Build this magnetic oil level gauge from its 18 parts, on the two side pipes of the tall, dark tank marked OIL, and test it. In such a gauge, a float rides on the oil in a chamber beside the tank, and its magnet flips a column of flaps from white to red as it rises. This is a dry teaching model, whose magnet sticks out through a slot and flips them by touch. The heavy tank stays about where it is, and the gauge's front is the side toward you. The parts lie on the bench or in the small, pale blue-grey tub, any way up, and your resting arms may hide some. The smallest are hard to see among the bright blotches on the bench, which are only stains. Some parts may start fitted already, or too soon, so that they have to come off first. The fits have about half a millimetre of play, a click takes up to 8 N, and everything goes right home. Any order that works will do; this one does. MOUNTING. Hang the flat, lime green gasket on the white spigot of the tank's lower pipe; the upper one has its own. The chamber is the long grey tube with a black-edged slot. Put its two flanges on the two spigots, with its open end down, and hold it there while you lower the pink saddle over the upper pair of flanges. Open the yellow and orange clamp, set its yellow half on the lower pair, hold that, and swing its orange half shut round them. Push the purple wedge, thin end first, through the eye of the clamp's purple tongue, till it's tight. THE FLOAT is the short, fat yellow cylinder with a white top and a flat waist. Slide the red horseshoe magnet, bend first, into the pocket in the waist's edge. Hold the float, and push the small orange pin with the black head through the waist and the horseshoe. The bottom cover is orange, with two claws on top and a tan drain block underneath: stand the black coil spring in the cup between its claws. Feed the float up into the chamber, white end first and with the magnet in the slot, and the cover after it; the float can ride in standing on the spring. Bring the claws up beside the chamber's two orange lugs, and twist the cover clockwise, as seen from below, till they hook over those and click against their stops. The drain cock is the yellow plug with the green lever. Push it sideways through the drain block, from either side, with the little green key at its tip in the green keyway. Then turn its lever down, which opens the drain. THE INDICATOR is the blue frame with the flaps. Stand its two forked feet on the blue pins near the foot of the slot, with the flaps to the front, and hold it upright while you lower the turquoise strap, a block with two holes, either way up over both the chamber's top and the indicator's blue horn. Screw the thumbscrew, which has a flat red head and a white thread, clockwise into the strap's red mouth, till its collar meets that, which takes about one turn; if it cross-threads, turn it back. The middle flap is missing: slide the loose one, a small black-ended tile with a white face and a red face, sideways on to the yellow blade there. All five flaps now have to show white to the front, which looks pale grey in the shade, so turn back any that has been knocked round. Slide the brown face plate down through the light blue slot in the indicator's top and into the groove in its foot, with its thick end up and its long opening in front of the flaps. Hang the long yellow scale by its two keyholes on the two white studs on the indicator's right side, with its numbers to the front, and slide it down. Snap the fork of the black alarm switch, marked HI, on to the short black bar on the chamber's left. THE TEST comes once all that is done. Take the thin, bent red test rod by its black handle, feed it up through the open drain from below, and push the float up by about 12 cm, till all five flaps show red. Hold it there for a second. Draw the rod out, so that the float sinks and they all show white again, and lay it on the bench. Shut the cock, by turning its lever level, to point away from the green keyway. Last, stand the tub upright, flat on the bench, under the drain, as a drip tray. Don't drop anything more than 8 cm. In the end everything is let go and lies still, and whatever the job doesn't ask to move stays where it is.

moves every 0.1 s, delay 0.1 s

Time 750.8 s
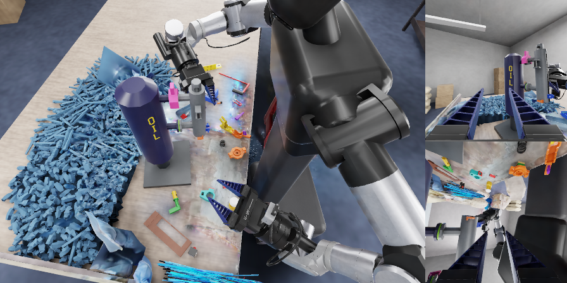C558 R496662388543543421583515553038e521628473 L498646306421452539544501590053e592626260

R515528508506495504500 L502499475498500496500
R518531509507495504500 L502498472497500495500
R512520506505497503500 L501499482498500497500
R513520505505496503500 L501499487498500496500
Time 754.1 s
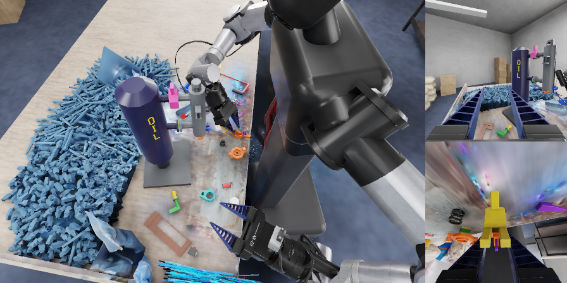C558 R524713398542587474553500585038e524636470 L500645291416467542544501590053e599613258

R507511496
R505506497
R503505498
R502506498
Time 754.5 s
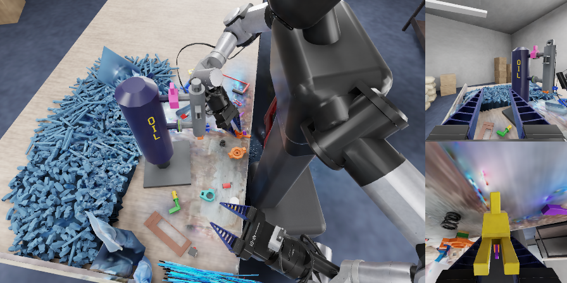C558 R526717397542587475553499585038e524637469 L500645291416467542544501590053e599613258

R503506498
R503505498
R503505498
R503505498
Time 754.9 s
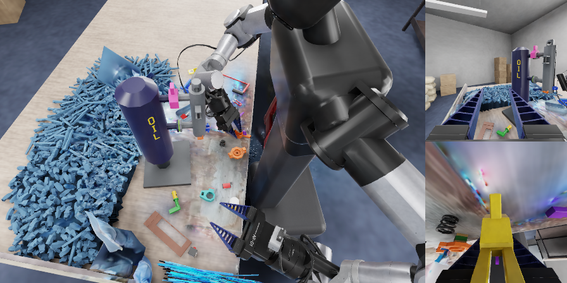C558 R527719397542587475553499585038e525638469 L500645291416467542544501590053e599613258

R502504499
R501502500500500500462
R500501500500500500462
R500500500500500500476
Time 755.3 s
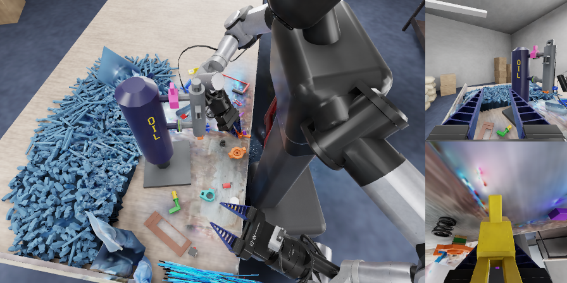C558 R527720396542587475553499585024e525639468 L500645291416467542544501590053e598613257

R500500500500500500477
R500500500500500500477
R500500500500500500477
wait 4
R500490500499500501490 L499499503506504497470
R500480500499500502490 L497499505512509494470
R497482500495497508490 L497498507513511493483
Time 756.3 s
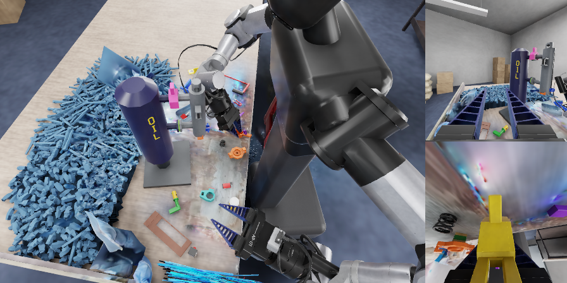C558 R528716396541587474553500585024e526637471 L499645292417467545550491586026e597612256

R496489499492494514490 L498498507513510492500
R496492500491494515490 L500498507513510491500
R496491498491494515490 L500497508513511492500
R494491498491494516490 L500497509513511492500e493499497
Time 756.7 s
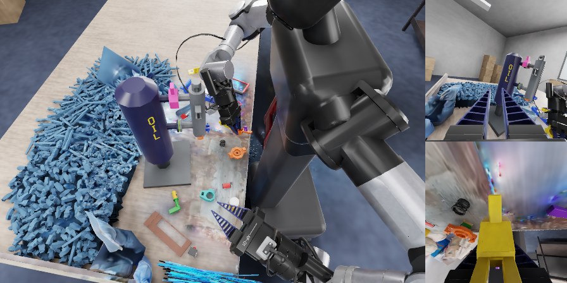C558 R525713396524591466543521587024e531632477 L499644295420467551560468573024e591610253

R494490496491494515490 L501498509512511491500e495499498
R493489496491494515490 L501498508511510491500
R493489495491494516490 L501498509511510491500
R493489494491495515490 L502498510512511490500
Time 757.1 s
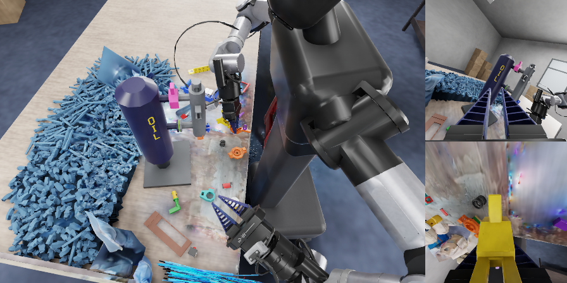C558 R522709394507589455528542587024e538627483 L499643299424468557564447555024e588609251

R493488492491495515490 L503498510512511490500
R491487492491495516490 L504498510511511490500
R492487491491495515490 L504498511510511489500
R492487490491495515490 L504498511510511489500e496497498
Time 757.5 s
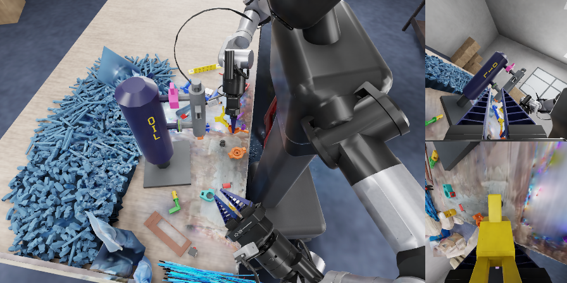C558 R518704390491582443510558581024e545623487 L501643303429469564561429534024e584607250

R492487489491495516490 L504498512510511489500e498499499
R492486487491496516490e519500503 L504498510510510489500
R492485486491496515490 L504498511510510488500
R492484484491496515490 L505498512509511488500
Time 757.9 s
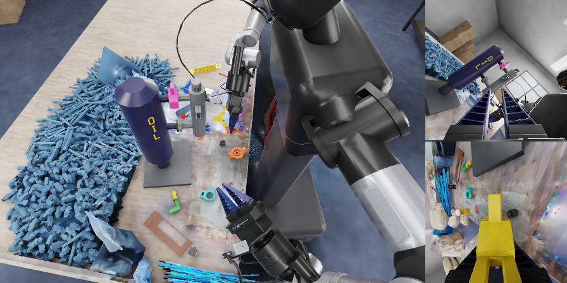C558 R514698385477569431489568572024e551622489 L503642308434471569551415513024e581605249

R492485484492496516490 L506498513509511488500
R493484482491496516490 L506498513509511488500
R493484481491496516490 L506498512508511488500
R495485480492496515490 L505498512508511488500
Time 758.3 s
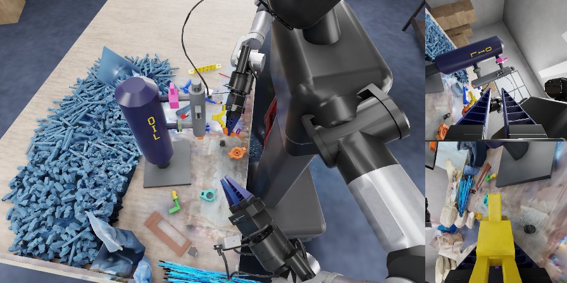C558 R511691377467553422467571562024e556625488 L505642313441473576535407494024e577604248

R496484478492496515490 L506499512508511487500e496501499
R496483477492496516490 L506499512507511487500e497500500
R496483477492497516490 L505499511506511487500
R498484475492497516490 L505500511506511486500
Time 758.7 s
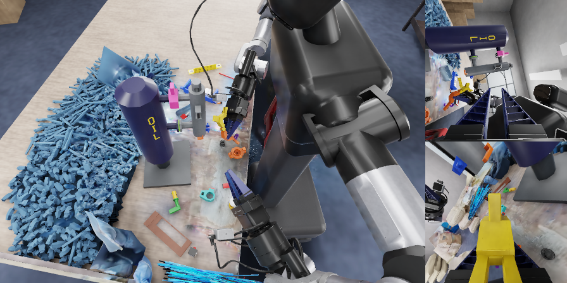C558 R509684368461535414447568551024e559631485 L507641318449475582513403479024e575604247

R499484474492496516490 L506500512506511486500
R500483473492496516490 L506500512505511486500
R500482473493496517490 L505500511505511486500
R501483472493497516490 L505501511504511486500
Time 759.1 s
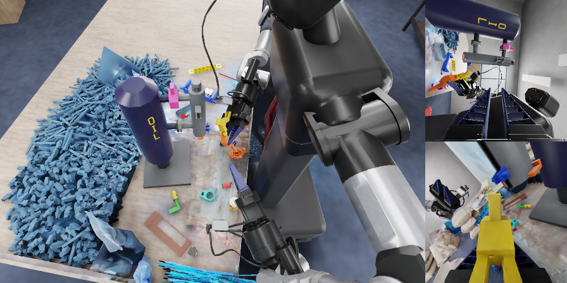C558 R509678358460517410431559542024e560639480 L510642322456478587491405471024e571603247

R502483471493497516490 L505502510504511486500
R503484471493496517490 L505502510503511485500
R504484472494496517490 L504502510503510485500
R505486473494496517490 L504502510502510485500
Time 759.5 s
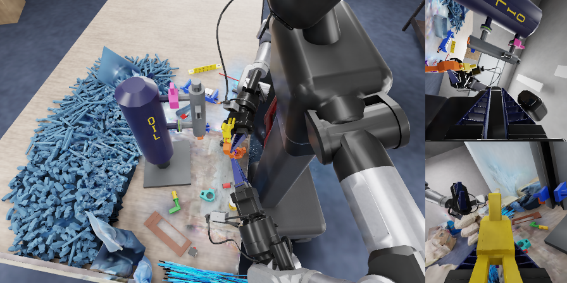C558 R510669345464496407414541531024e559648471 L512643327467482593462413469024e567603247

R505486473494496517490 L505502509502510485500
R506488475495496518490 L504502509501510485500
R506488477495496518490 L504503508500511485500
R506491480495495517490 L503503508500510485500
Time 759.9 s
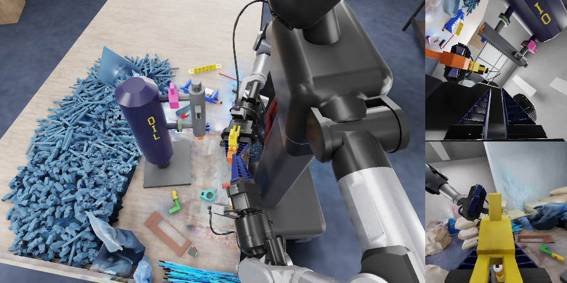C558 R513664334473479406405519524024e555654462 L514644331478486597438425475024e564604247

R506492483495495517490 L503503507499509485500
R505495488496495518490 L503504507498510485500
R504497491496495518490 L503504506498510484500
R501500495497498510490 L502504505498509484500
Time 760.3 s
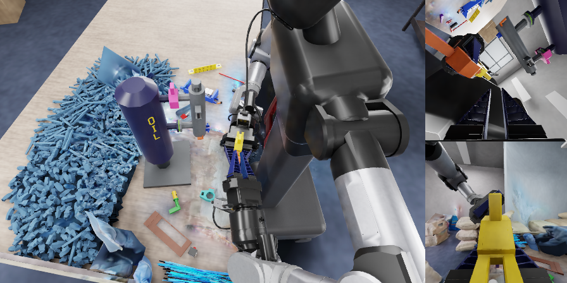C558 R515661329487467406401495516024e549657456 L516645334490492599419443487024e560604247

L502504505497509485500
Re496498502 L501503505496508485500
Re495498502 L501503504496508484500
L502505503495508484500
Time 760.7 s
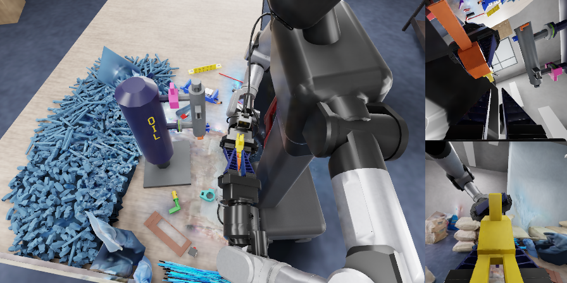C558 R515661328487466407402493516024e547658454 L517646336500497600408461498024e556605247

L501505502494507485500
L501504501493507485500
L500504500493507485500
L500503502496504491500
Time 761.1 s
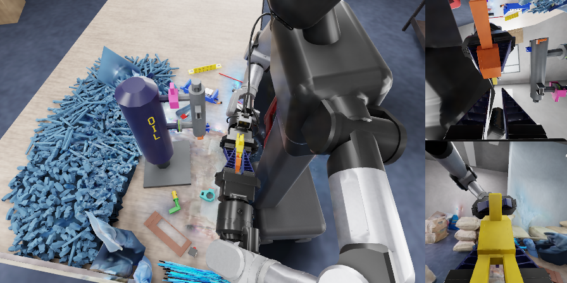C558 R515661328487466407401493516024e547657455 L518648337512505599402488513024e553604248

L500502505498501496500
L501501506498501497500
L502500506499502498500
L502500505499501498500
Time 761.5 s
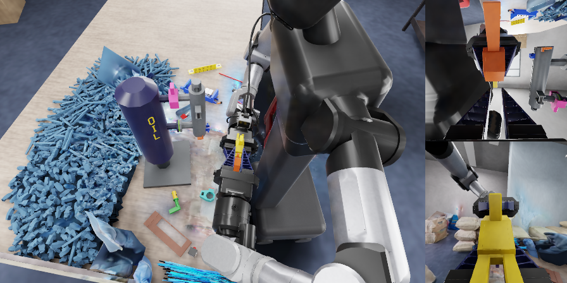C558 R515661328487466407401493516024e546657455 L518649339514507599401493515024e551604248

L501500503
hold
hold
hold
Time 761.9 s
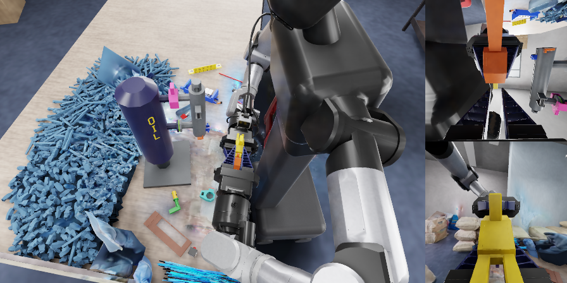C558 R515661328487466407401493516024e546657455 L518649340515508599401494515024e551604248

hold
L501501506
L503501510499500501500
L504500511499501501500
L502499506
L501499505
